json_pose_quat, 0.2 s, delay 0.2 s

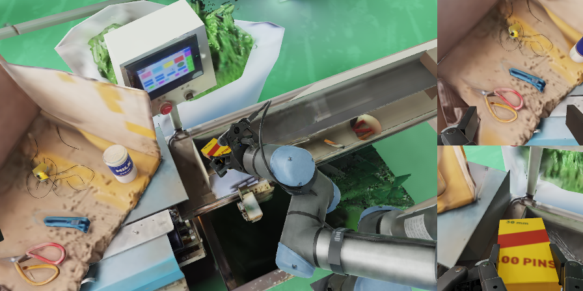R 467 -137 267, 63 24 -74, 37 -93 2, 52. L 377 382 473, 48 -3 -88, -2 -100 2, 88. Camera 87 31 1062, 44 -19 -88, -39 -92 0
{"right": {"position": [0.467, -0.137, 0.267], "rotation": [0.059, -0.915, -0.181, -0.356], "gripper": 0.052}, "left": {"position": [0.377, 0.382, 0.473], "rotation": [0.012, 0.969, -0.008, 0.247], "gripper": 0.088}}

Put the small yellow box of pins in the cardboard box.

{"right": {"position": [0.464, -0.006, 0.306], "rotation": [0.084, -0.890, -0.232, -0.384], "gripper": 0.012}}
